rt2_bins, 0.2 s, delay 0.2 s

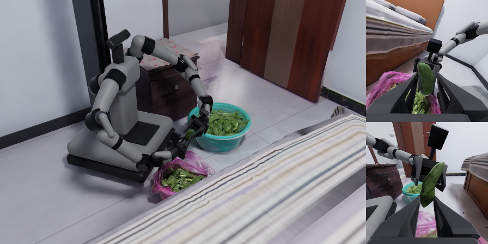R 409 -159 346, 32 94 9, 95 -31 -9, 29. L 420 -159 385, -29 -95 -10, -91 24 35, 42. Camera 827 -1398 1346, -27 78 -56, 94 33 0

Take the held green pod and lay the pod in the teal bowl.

0 128 128 128 128 128 128 183 128 128 128 128 128 128 161
